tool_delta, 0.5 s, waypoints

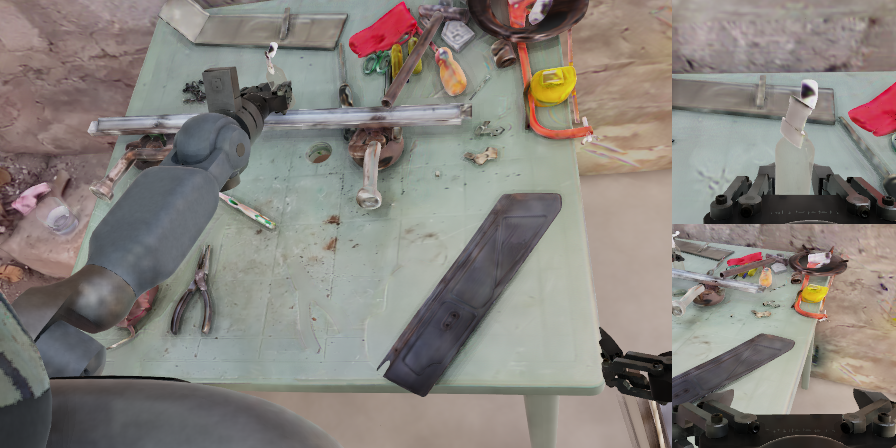R 156 666 301, -14 57 81, 98 -1 18, 103. L -300 800 862, 14 49 86, 99 1 -16, 31. Camera 850, -20 81 56, 97 24 0

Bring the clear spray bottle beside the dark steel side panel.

L528503478495500502469
